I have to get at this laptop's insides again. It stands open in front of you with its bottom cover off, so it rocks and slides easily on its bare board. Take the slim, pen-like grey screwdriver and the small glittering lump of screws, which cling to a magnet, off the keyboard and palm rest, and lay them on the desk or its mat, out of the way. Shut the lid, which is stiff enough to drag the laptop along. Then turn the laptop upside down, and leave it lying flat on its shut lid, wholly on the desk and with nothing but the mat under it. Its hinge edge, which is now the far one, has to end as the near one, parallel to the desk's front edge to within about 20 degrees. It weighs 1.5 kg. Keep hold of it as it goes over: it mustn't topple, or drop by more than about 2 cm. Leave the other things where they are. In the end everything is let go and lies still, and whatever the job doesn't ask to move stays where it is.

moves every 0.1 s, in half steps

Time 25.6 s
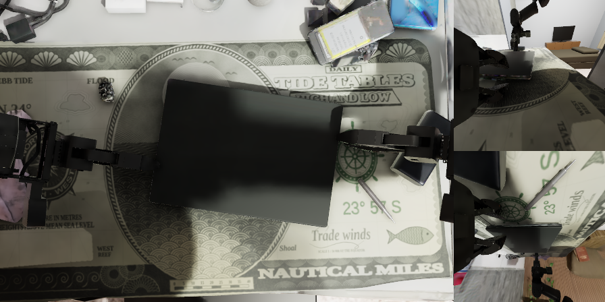C586 R556706270417554512446416508045e611620205 L468706257583554489446584507042e394624209

R498506500 L500508500
R498506498
R498506498
R500506498
R500506498
R499506496
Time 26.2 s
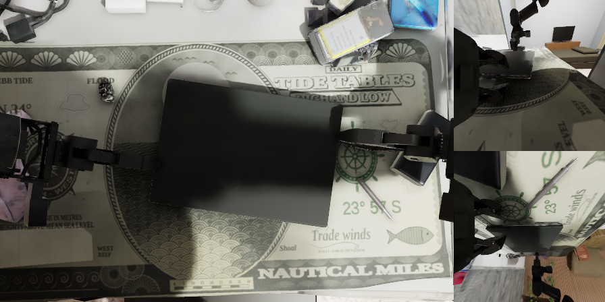C586 R556706271417554512447416508045e611620206 L468707257583554489446584507042e394624209

R501506496
R501504496
R496500497 L502500498
R494494499 L507496497
R482496500 L519496496
R471496502 L530498494
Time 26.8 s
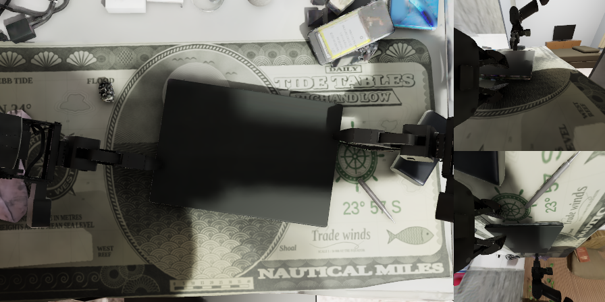C586 R554706271417555512445417508045e610621205 L470707257583555489445583507042e394625208

R469496502 L532498492
R473496501 L528498494
R485496501 L515498497
R494496501 L507498497
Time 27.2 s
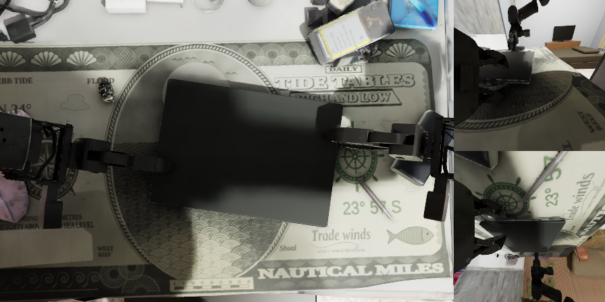C586 R550706271417555512446416508045e610622205 L474707256583555489446584507042e396626208

R502496500500500502482 L500496500500500498486
R506494501500500502482 L496496499500500498486
R508492500500500500469 L492494500500500500471
R506488501500500502477 L492490500498500498478
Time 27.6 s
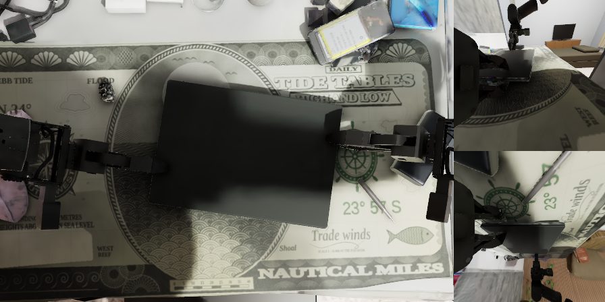C586 R551707270418556511445417508025e610622205 L473708256582555488445583507026e394626207

R490472490501498513475 L486474481499496487475
R476460477504496521475 L472462459498494481475
R479468481503496517476 L476470466497496485476
R478466479503496515477 L477466464499496484477
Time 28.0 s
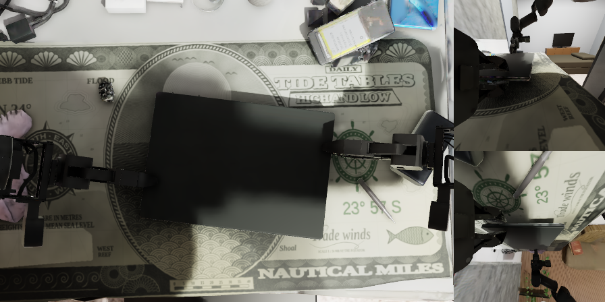C586 R548703265413548509452412506022e611621203 L468703249588547490453588505023e389623201

R473450474504496521478 L475450456501492478478
R462440465502494527478 L465444444497492477479
R464440468502494527490 L465442444497492475480
R463436470502496527490 L469440444499492475481
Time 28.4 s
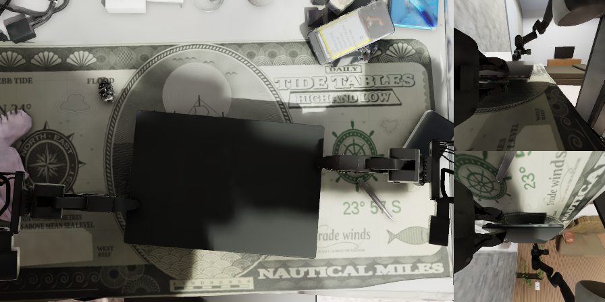C586 R541694257406534505466406503020e614621198 L461694238594533495467595502019e380617190

R464434468503496525490 L467440442499494477482
R464432468502494527490 L467438442499494475483
R463430470502494527490 L469438444499492475484
R470432477502496527490 L473438451497494475490
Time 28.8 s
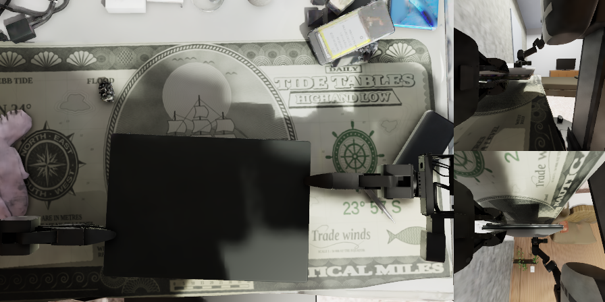C586 R535686250402521501479402501019e616620195 L455685227598519499481598501016e374608182

R475430481500498529490 L480438459497496475490
R489430496501500527490 L490438480499496475490
R497426505501500527490 L497436493499498475490
R502448511503502517490 L504456503499500484490
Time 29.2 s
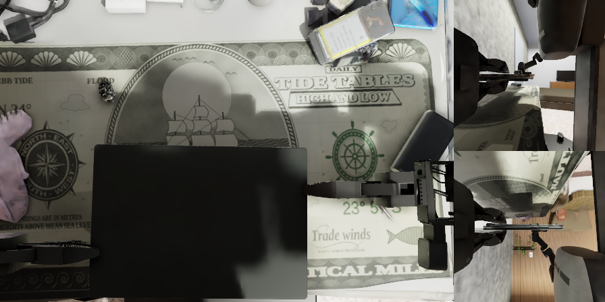C586 R532675246400504499496400502017e616620193 L452673222600503500497600500013e371603180

R501472513502502509490 L503480505499500494490
R500480510501502506490 L503488505
R500480510 L503488505
R500480510 L503488505
R500480510 L503488505
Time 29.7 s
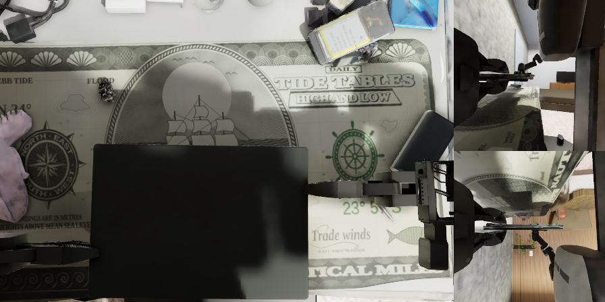C586 R532673247400502499498400501017e616620193 L452672222600501500499600499013e371603180

R500482510 L501490504
R499488506 L502492502
R499494504 L502496500
R500496502
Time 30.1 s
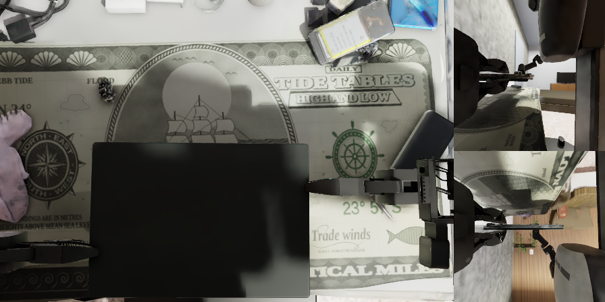C586 R532671248400501500499400501017e616620193 L452671222600500501500600499013e371602180

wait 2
R499490496484500501490 L499476496484500501490
R498480491467500499490 L498452491467500499490
R498478491465500501490 L497446495465500501490
R499480487463500500490 L499448496465500501490
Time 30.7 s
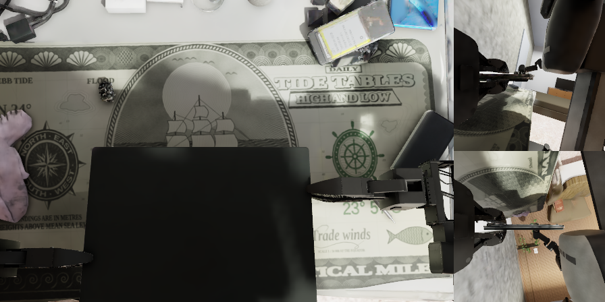C586 R532668246400500500500402520017e616619195 L452663221600500501501598480013e370598181

R497482485464500498490 L497450495465500501490
R497484483465498499490 L496452497465502501490
R500486482467498499490 L496456497467502501490
R500488482467498499490e514474513 L494460499471500502490
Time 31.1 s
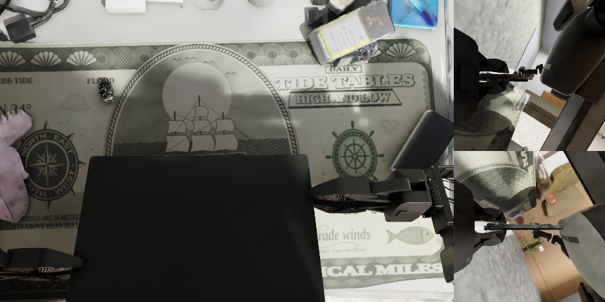C586 R532663244400500500500411546017e617617196 L452651220600500501501588453013e369592182

R499488477469498500490e516470512 L494466499471500500490
R499488477470498498490 L495470497471500500490
R499490475472498498490 L495472497473500502490
R499492475473498501490 L494472499473500502490
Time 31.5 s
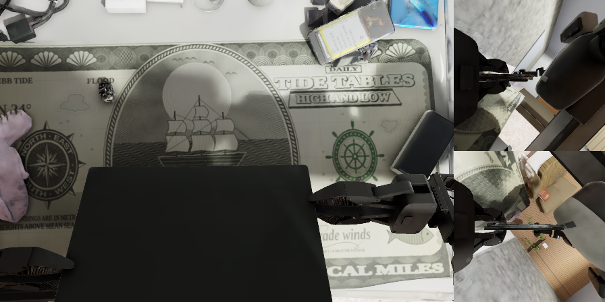C586 R532660241400500501500423564017e620612197 L452643221600500501501577436013e368590181

R499492475471496500490 L494476499473500502490
R499492475472496498490 L494478499473500501490
R499492473472496498490 L494480499473502501490
R500494471471496500490 L495480497471502500490
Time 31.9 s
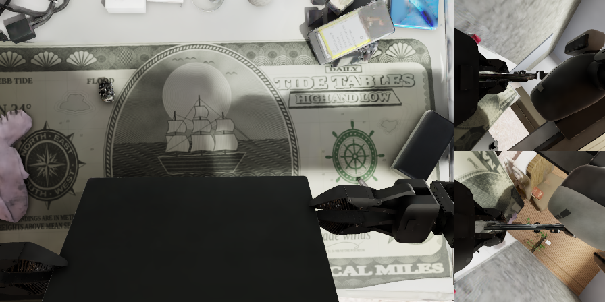C586 R531657239400500501500437578017e622608197 L451637222600500501501563423013e368588181

R500494469473496501490 L495482495471502500490
R500496469474496499490 L497484495471502502490
R502496472472496498490 L498486498471500502490
R502498472472496498490 L498486498473502501490
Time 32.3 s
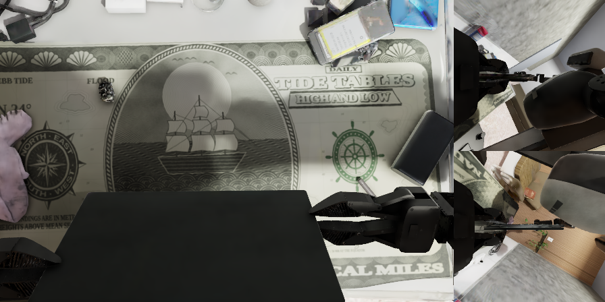C586 R531656236400500500500454589017e624605196 L451633224600500502501546411013e367583180

R502498470471498500490 L498488498473502501490
R502498470473498501490 L498490498473502501490
R501498474473496501490 L498490500471502500490
R501498476471496500490 L500490502471502500490
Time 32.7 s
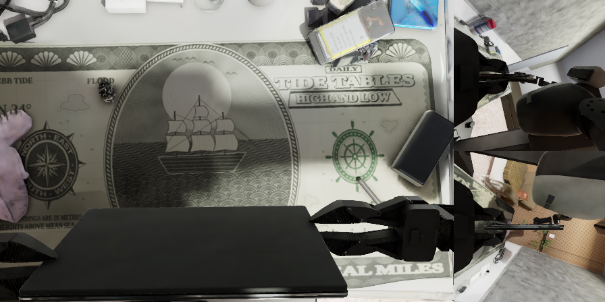C586 R531655233400500500500470596017e625602194 L451631225600500502502529404013e367578180

R501500474472498498490 L500492502473502501490
R502500472474498499490 L502494502475504501490
R501500474473496501490 L501496504473504501490
R501500474473496501490 L501498504473504501490
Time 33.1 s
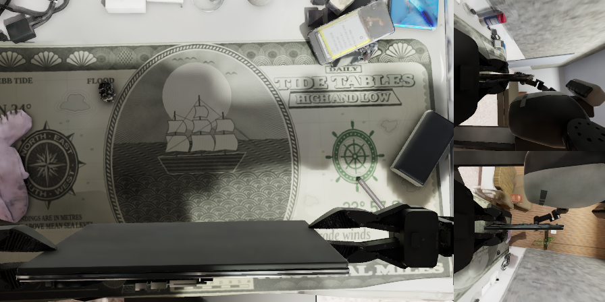C586 R531655230400500501501493600017e627599191 L451630228600500502502507400013e367572181

R502500472473496501490 L502500502473504501490
R502500472473496501490 L502500502473502501490
R499498473473496501490 L499500504473502501490
R499498473471498500490 L501500506471504500490
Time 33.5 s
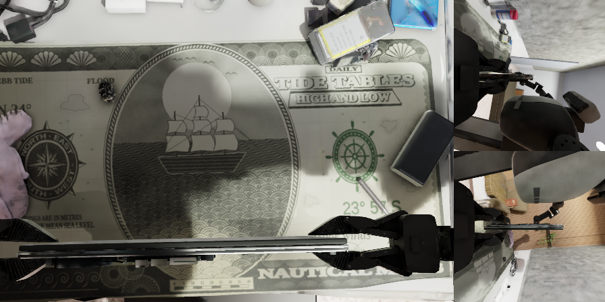C586 R531655227400501501501514599017e629596188 L451630230600501502502485401013e368569182

R501498474471498500490 L501504506472504498490
R501498474471496502490 L501506506472504498490
R501502476469496502490 L502510509469504500490
R501504476469496502490 L502512511469504500490
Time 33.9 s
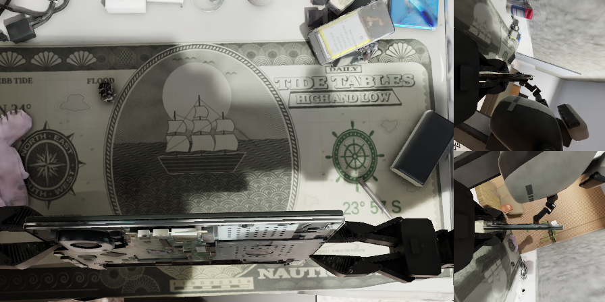C586 R531656225400501501501537593018e630593185 L451633233600501502502463407013e368568183

R501506476467496501490 L502516511467504499490
R501506478465496501490 L502522511467504499490
R500510480465496501490 L503528515466504497490
R500512482465496503490 L503532517464502496490
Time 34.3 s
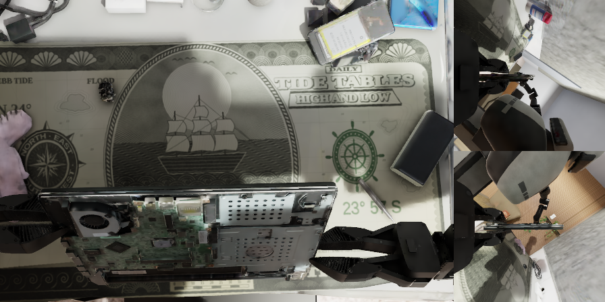C586 R532659223400502501501561579018e630592184 L451639237600501502502439421013e368573183

R499514484465496503490 L503536517464502496490e498552498
R499516485465496503490 L502538519464502496490
R500520490465496503490 L502544521464502496490
R499522494465496503490 L503548523464502496490
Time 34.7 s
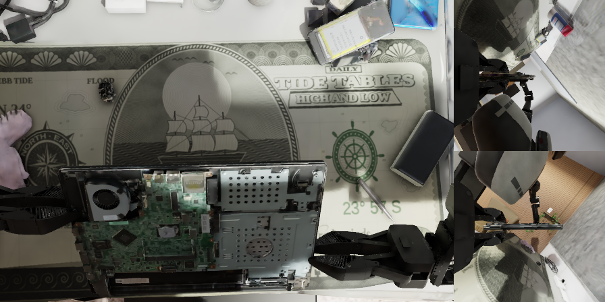C586 R532665222400502500502581558018e630593186 L452650240600502501502419442013e368589181

R500522498465498503490e494520507 L504548528464500496490
R500520500464498505490e492524509 L504548529466500495490
R500522498464498505490 L504552528464500495490
R501524496462496504490 L505554526462498494490
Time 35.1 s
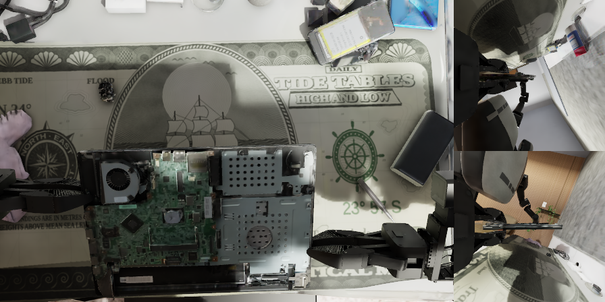C586 R533671223400502501503593537018e629596188 L452661244600502500502407463013e373608182

R500522500462496504490 L505554524462498496490
R500522502464498505490 L505556524462500496490
R500522502464498505490 L505556524462500496490
R502522502462498504490 L506558520462498496490
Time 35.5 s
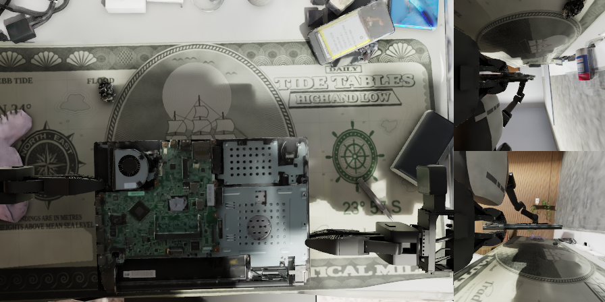C586 R534678225400503501503600505018e626602194 L453676248600502500502400494013e383620192

R500540500479498494490 L503562513478498508490
R499558494496498481490 L503566507494498521490
R498538489499496485490 L502538502499500514490
R499536487499496484490 L502534500499500516490
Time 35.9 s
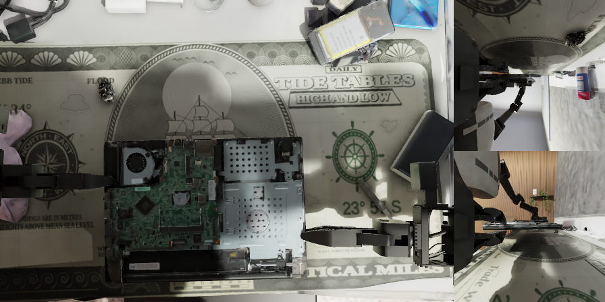C586 R534688226401515500515599500019e624604196 L453689249599515500515401500016e386624195

R498554489499498475490 L502550502499500524490
R497534487499498485490 L500532500499500514490e508514491
R497526487499498485490e502504488 L502524500499498512490e506514489
R499534487500498482490e502502488 L503528505500498518490
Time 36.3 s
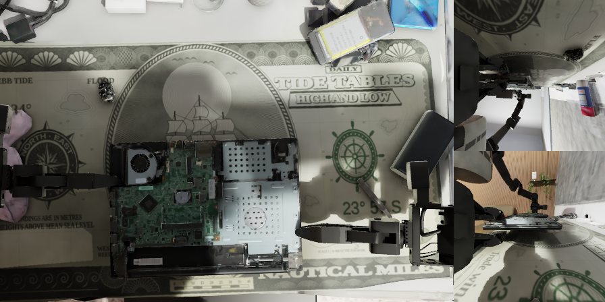C586 R534697226405531501531595500020e624604196 L453699249595532500532405500018e387626194

R497528487499496484490 L504524501501500516490
R497524487499496484490 L506518501501500515505
R496516491501498488490 L504514501499500514500
R496512491500498490490 L504508501498500510500
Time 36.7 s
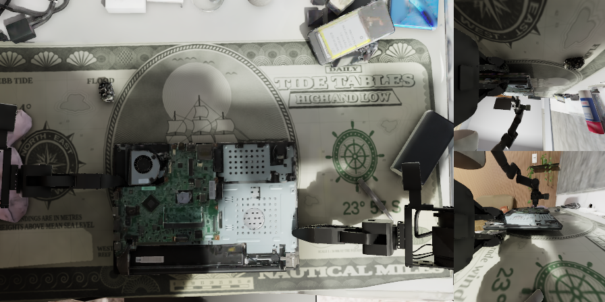C586 R534703226410543500543590499021e625603195 L453705249590544500544410500020e387626193

R498510491500498492490 L506504501499498506490
R495504493501498494490 L506502501499498504490
R495502493499498494504 L506502499501500504506
R493502492499498494500 L506502501501500506500
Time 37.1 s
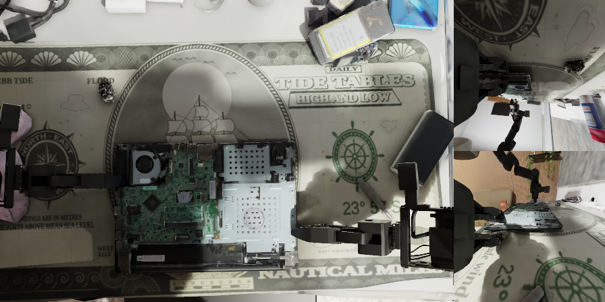C586 R534706225413550500550587499021e625603195 L453707250586550500550414500021e387626192

R493504492502498492500 L506502499498500508500
R493504492502498492500 L508500500499500506500
R493498492 L508494500
R493494494 L508492500
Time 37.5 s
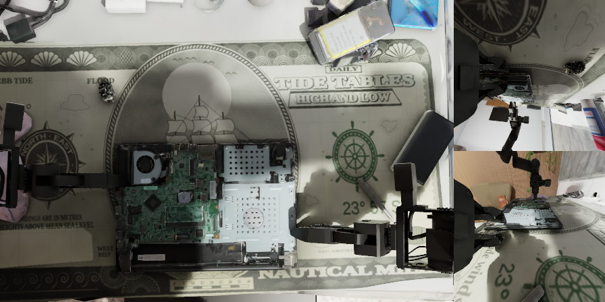C586 R534708225417556500556583499021e625602194 L453709250583556500556417500021e387627191

R493492494 L508492500
R493492494 L506492499
R493494494 L506492499
R493494494 L506492499
R493494494 L506494499
R495494495 L506494499
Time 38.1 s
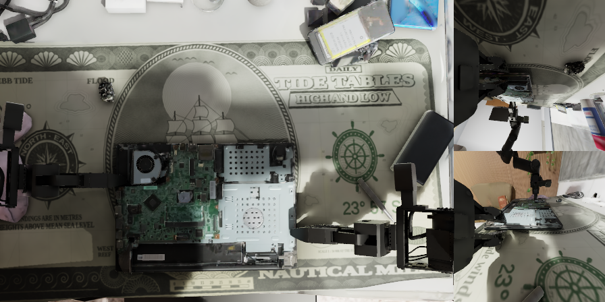C586 R534707225417556500556583500021e625602194 L452709250583556500556417500021e387627191

R495496495 L506494499
R495496495 L506496499
R495498495 L506496499
R495498497499498496514 L507496497499500504514
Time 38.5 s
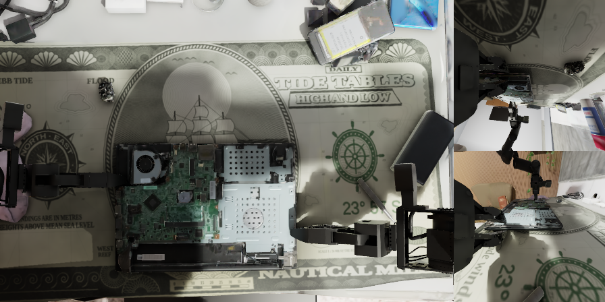C586 R534707225417555500555583500021e625602194 L453709250583556500556417501021e387627191

R495498497498498489500 L507496497500500510500
R498494500501500488506 L504494499501500513506
R500494502502500488500 L502496498499500512500
R502496502501500488504 L498498498499500512505
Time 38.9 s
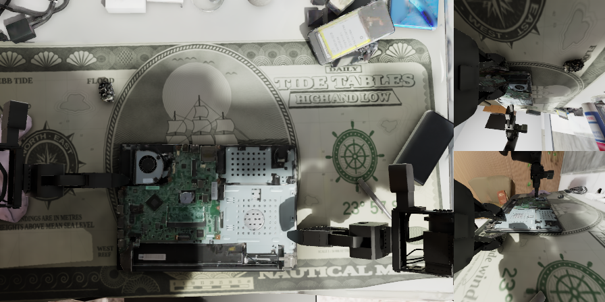C586 R533707224422563499563578500033e626600194 L453708250577564501564423501033e387627190

R504498503501500486500 L498496500499500512505e487486501
R510500500500500490506 L495496497501502506507e485480505
R518502500 L486500497500502502505
R529502500 L472506496
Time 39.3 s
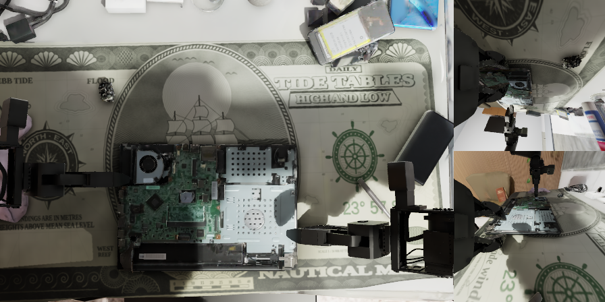C586 R534705225425566499566575500038e627597193 L453706250576565501565424500039e385624190

R538506496 L462508496
R556488497 L444490494499500506500
R566466498 L434468494499500506500
R565442501 L433440498501500506500
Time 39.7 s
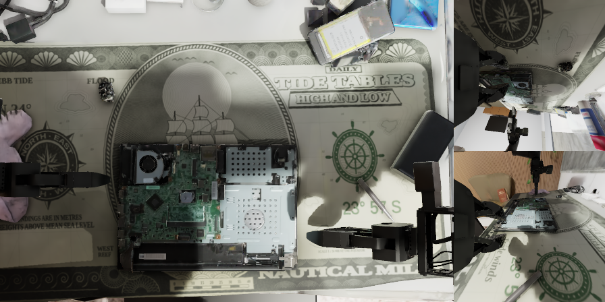C586 R543698225425566499566575499038e630591188 L444699250576565500565424500040e380618189

R557424502 L441426498e457430493
R546416504 L449422498e460424496
R540416504 L452424496498500508500
R526456501 L468462495499500506500
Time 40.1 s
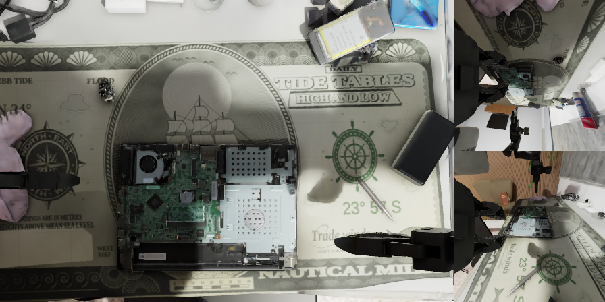C586 R549682224425566499566575499038e632581179 L438683250576565500565424501040e374606188

R518496504 L478498499
R511510496 L489512496
R511510496 L488510498
R511510496 L488510498
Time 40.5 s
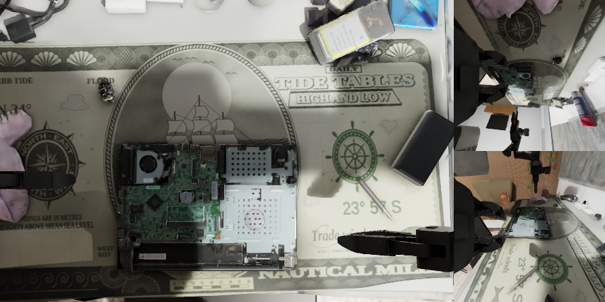C586 R550680225425566500566575500038e632580178 L437681250576565501565424500040e373604188

R511512496 L490510498
R509510498 L492508498
R505506497 L494506499
R503504496 L496504499
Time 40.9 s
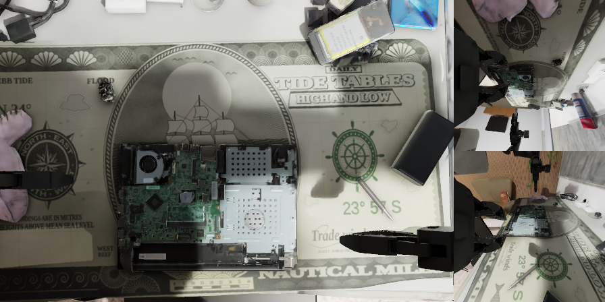C586 R551681225426567500567574500038e632580178 L435682250574567501567426500040e373604188

hold
hold
hold
hold
